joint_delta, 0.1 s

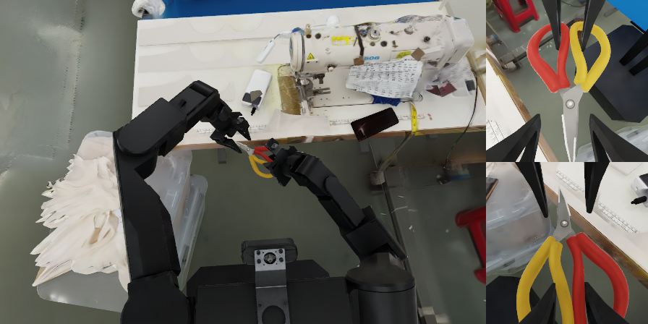R joints -21 20 31 -110 -35 9 71, 415 -46 88, 47 55 -70, 76 -65 0, 27. L joints 85 -12 -108 50 11 -71 42, 478 28 90, -41 -57 -71, -80 59 -1, 48. Camera 8 39 1108, 37 -1 -93, -6 -100 -2

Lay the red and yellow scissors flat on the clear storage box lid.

R500500500500500500500480 L494498500511507504493499
